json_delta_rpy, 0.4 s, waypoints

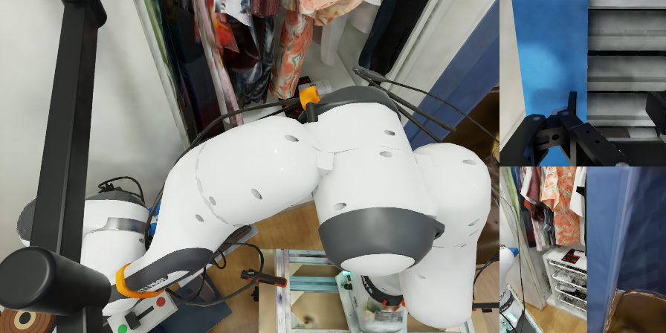R 630 -3 166, 1 -1 -100, -61 80 -1, 68. Camera 322 146 968, 1 -45 -89, -100 -2 0

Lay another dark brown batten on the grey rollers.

{"arm": {"position": {"x": -2.0, "y": 1.4, "z": 20.3}, "rotation": {"roll": -0.1, "pitch": 0.3, "yaw": 0.0}}}
